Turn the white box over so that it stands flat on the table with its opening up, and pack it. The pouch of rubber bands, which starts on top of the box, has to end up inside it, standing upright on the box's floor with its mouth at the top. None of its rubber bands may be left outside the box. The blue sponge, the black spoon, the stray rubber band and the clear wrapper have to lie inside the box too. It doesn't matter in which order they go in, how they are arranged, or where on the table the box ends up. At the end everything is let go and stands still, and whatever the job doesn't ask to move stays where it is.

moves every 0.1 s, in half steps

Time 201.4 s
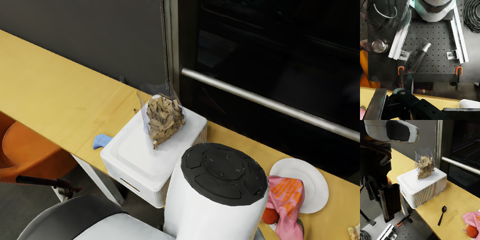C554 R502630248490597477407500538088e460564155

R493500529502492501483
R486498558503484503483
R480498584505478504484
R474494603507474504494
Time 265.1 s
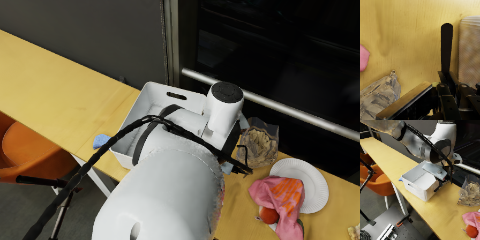C554 R524680340499600507409496542010e487562236

R471494600499504491491
R472502602499504491491
R471504606500504492491
R471504608500504492491
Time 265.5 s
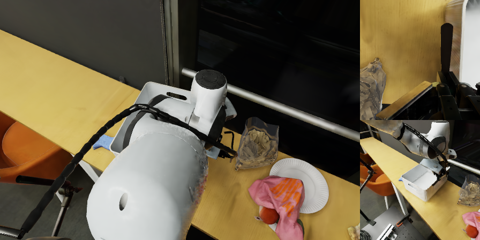C554 R518680352500600510409496541010e485565242

R470502610500504492491
R469502612500504492491
R482500585500504492491
R482502585499504491491
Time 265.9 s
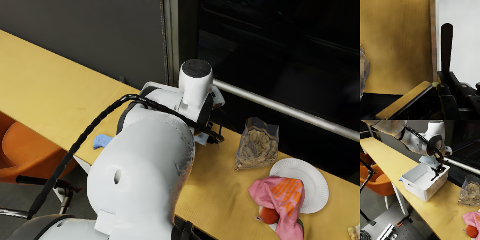C554 R512681365501599513408496540010e484571249

R480500586500504492491
R472498598500504492491
R465502604500504492491
R464508608501504490491
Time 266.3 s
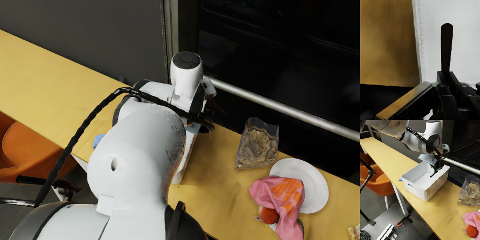C554 R506681376502599516408496539010e482576255

R464512610501504490491
R469530606501504490491
R473544601501504490491
R479556596501504490491
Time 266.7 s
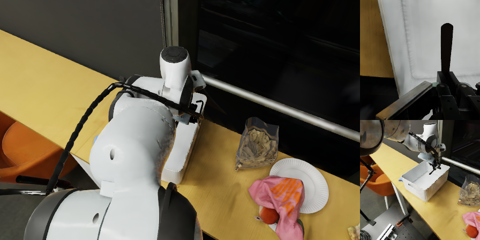C554 R500685388504598519408496539010e480585263

R487572582500506492491
R493584569499506491491
R498590560499504491491
R501594551500504494491
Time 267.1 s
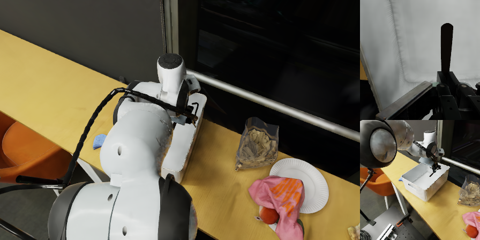C554 R498698394505598518408498539010e480597270

R505594545502504494491
R508588542502504494491
R507564538504504495491
R505554537504504495491
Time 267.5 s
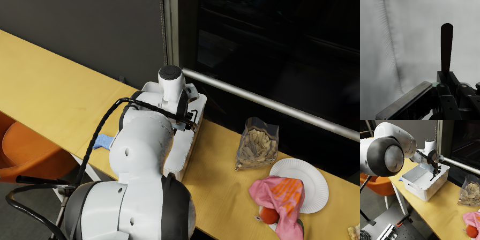C554 R499711396506598517408499539010e480606274

R504544535503504497491
R503540532503504497491
R503536530505506497491
R503532530505506497491
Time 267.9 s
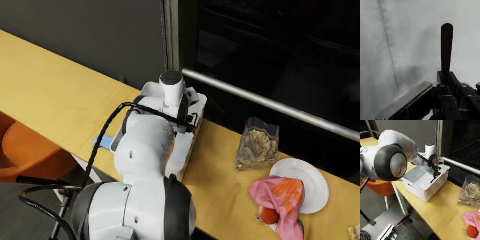C554 R500717398506598517408499539010e481611275

R502526528503504497491
R500522527
R499520525
R499520523
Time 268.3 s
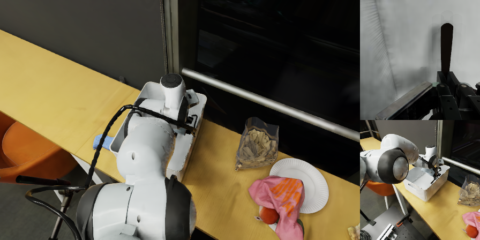C554 R500721398506598517408499539010e481615276

R499520523
R499514523503504497491
R500508521503504497491
R500502521503504497491
